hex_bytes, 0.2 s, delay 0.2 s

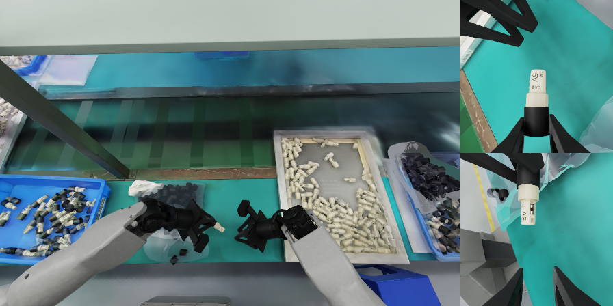R 18 708 62, -72 69 -7, 38 49 78, 27. L -78 693 100, 65 76 4, -54 49 -68, 22. Camera 806, -2 89 45, 100 2 0

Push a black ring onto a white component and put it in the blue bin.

6D29546CA73271C75FAFC6989956307E0806733D16
